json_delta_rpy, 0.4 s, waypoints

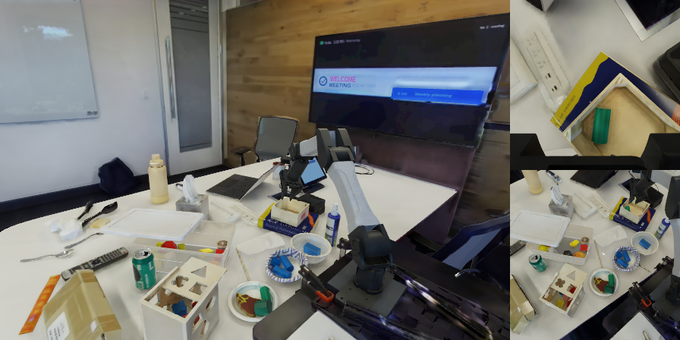R 480 -266 155, 46 -7 -89, -51 -84 -20, 37. Camera -168 566 649, 68 -66 -33, -69 -73 3

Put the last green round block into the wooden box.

{"arm": {"position": {"x": -78.9, "y": 134.8, "z": 19.7}, "rotation": {"roll": -4.8, "pitch": 3.4, "yaw": -1.9}}}
